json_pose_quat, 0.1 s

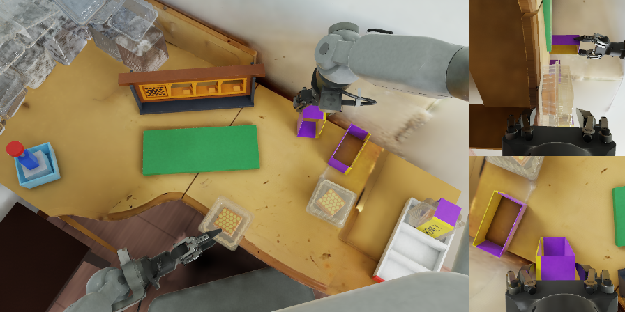R 559 -310 101, 13 -5 -99, 33 95 -1, 70. L 334 -7 26, 24 -97 0, 0 0 100, 66. Camera 115 8 1083, 36 -9 -93, -25 -97 0
{"right": {"position": [0.559, -0.310, 0.101], "rotation": [0.066, 0.164, 0.984, -0.014], "gripper": 0.070}, "left": {"position": [0.334, -0.007, 0.026], "rotation": [0.702, 0.702, 0.088, 0.085], "gripper": 0.066}}

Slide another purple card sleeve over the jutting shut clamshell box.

{"right": {"position": [0.558, -0.311, 0.099], "rotation": [0.066, 0.163, 0.984, -0.015], "gripper": 0.065}, "left": {"position": [0.334, -0.010, 0.025], "rotation": [0.702, 0.700, 0.088, 0.091], "gripper": 0.061}}
